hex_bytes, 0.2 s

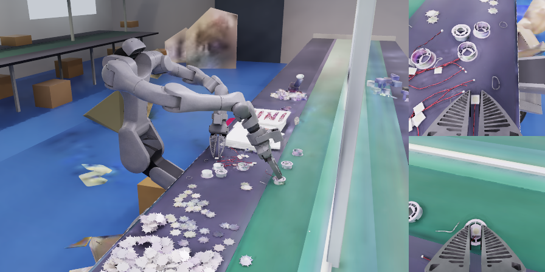R 336 775 1617, 49 87 -6, -11 0 -99, 22. L 63 793 1886, -8 87 -48, -99 0 17, 19. Camera 813, 0 34 94, 100 0 0

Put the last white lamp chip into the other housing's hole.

800800800800800800CDE7D57F57F68037F580ADA2
